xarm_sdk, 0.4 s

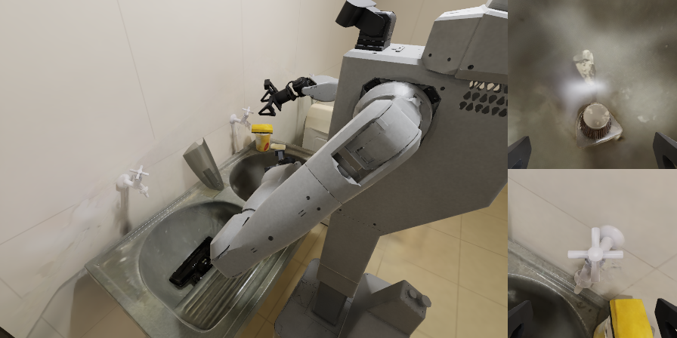R 573 -227 310, 82 25 -52, 45 -84 29, 89. L 397 -104 54, 50 -50 -71, -70 -71 0, 89. Camera -57 712 753, 48 -66 -58, -81 -58 0
right.set_servo_cartesian([573.1, -227.1, 310.3, 150.4, -53.3, 52.4])
right.set_gripper_position(844)
left.set_servo_cartesian([396.7, -104.2, 53.9, -179.6, -44.9, -45.0])
left.set_gripper_position(845)

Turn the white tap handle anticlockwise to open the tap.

right.set_servo_cartesian([573.5, -217.3, 321.1, 148.1, -53.3, 54.1])
right.set_gripper_position(846)
left.set_servo_cartesian([391.1, -97.8, 56.2, -180.3, -44.4, -45.0])
left.set_gripper_position(844)
